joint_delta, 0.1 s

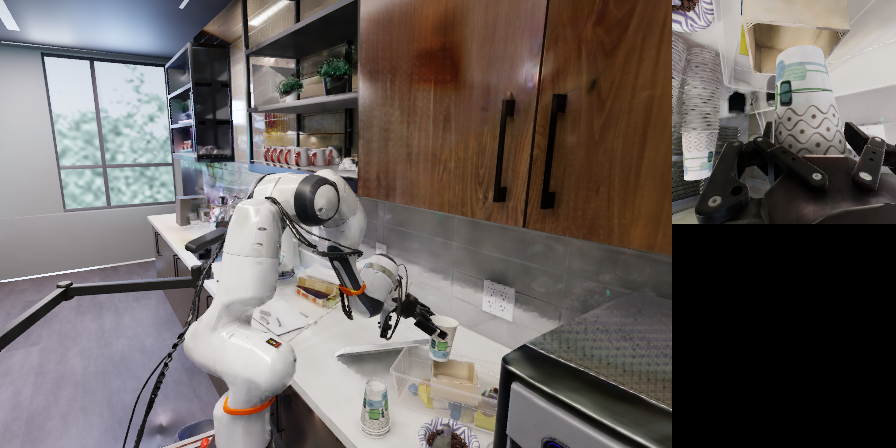R joints 28 15 -10 -127 -92 138 131, 640 87 232, 67 -50 -54, 60 80 0, 85. Camera -175 -700 786, 48 85 -21, 87 -49 0

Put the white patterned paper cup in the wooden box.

R487520490523487519500500
